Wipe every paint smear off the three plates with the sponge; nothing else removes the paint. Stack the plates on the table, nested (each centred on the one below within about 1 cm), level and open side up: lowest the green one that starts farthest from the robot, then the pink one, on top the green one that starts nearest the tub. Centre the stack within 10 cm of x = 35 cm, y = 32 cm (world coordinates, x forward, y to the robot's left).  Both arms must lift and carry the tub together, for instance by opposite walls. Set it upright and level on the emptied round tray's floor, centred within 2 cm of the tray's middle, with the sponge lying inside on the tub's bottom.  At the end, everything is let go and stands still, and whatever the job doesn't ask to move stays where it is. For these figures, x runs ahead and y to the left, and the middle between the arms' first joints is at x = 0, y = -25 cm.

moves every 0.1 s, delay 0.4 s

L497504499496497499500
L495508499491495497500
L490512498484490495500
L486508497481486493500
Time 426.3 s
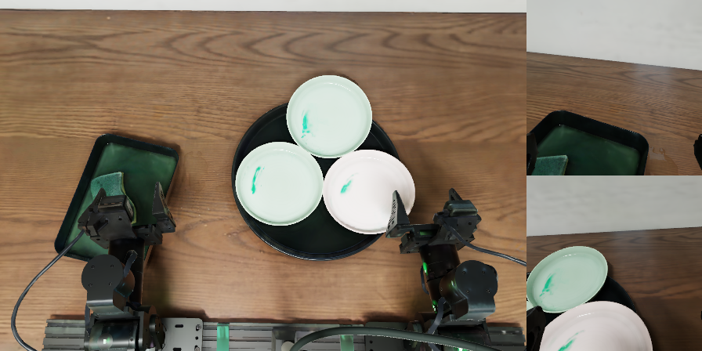C571 R566682302494515599600505505096 L439682304493514599600494508095

L481502497480482492500
L478503497479479492500
L478505498478478492500
L479505499478477492500
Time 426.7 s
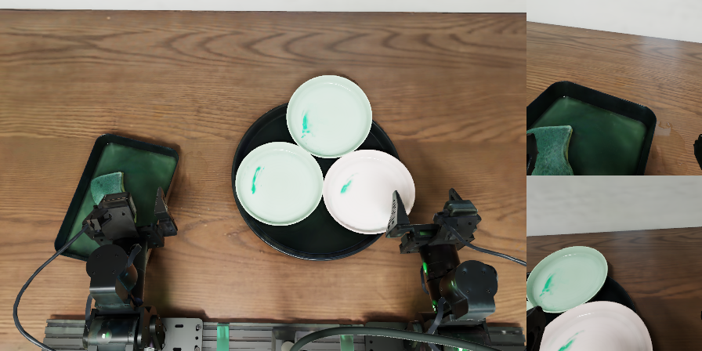C571 R566682302494515599600505505096 L438690303490532594599493513095

L480504501480478492500
L480503502482478493500
L483500503487481494500
L485497505491484496500
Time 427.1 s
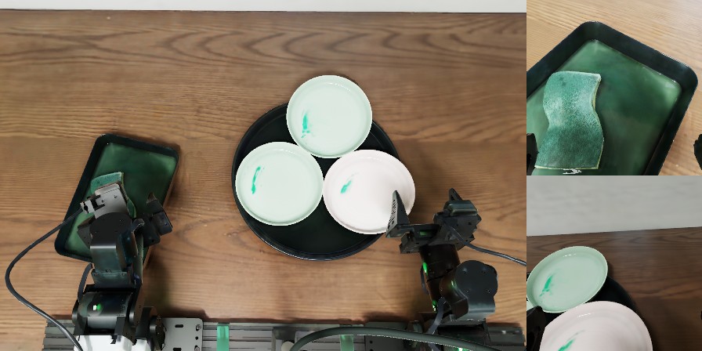C571 R566682302494515599600505505096 L433698300477562575594495533095

L489492507497489498500
L492488508502493499500
L494487508504496500500
L495487508504497501500
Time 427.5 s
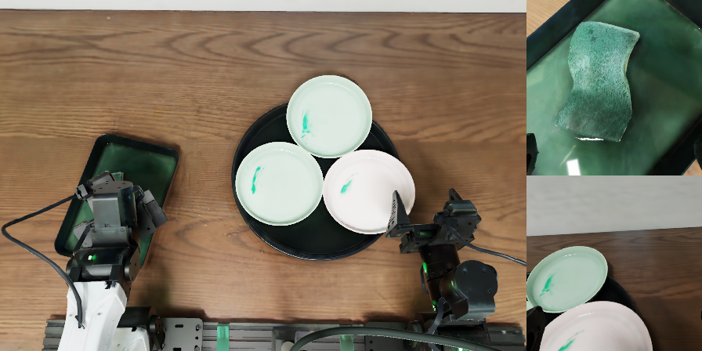C571 R566682302494515599600505505096 L429704298471582549586501550095

L496487508504497501500
L496487508504497501500
L497490506503498501500
L497495503
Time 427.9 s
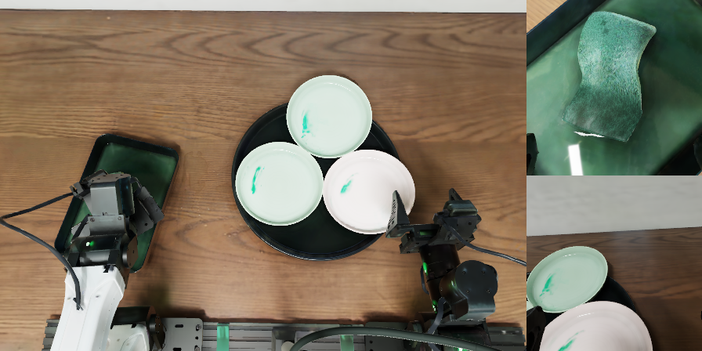C571 R566682302494515599600505505096 L427705298470584544584501555095

L498498501
hold
hold
hold
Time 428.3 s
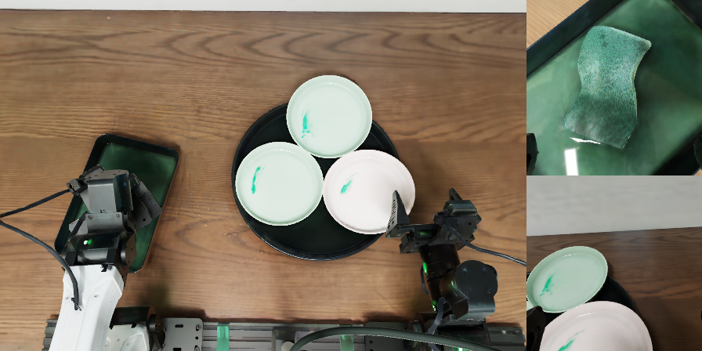C571 R566682302494515599600505505096 L427702300469583546583500556095

hold
L496508505500500500480
L492516509500500500480
L487527514499501500491
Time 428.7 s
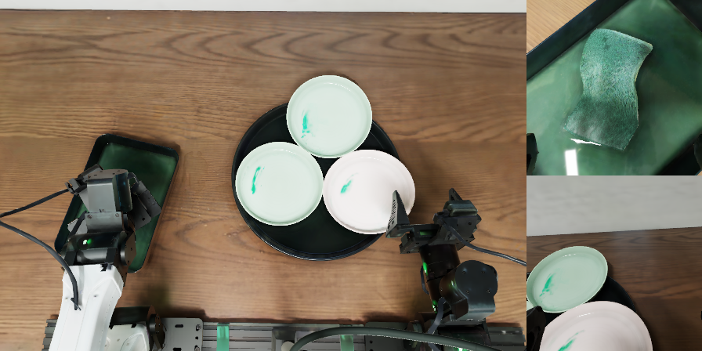C571 R566682302494515599600505505096 L427702300468583546582500557095

L486540512496503499500
L490547507494505498500
L494549504493506498500
L499542500494506498500
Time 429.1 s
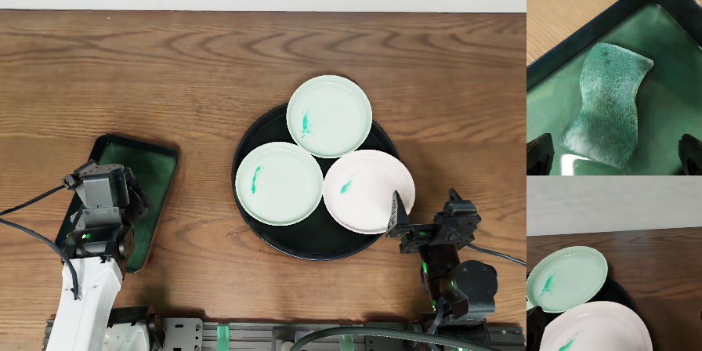C571 R566682302494515599600505505096 L424702304466580549581498559076

L502537496494505497500
L505526492495505497500
L507518492496504497500
L508513491497504498500
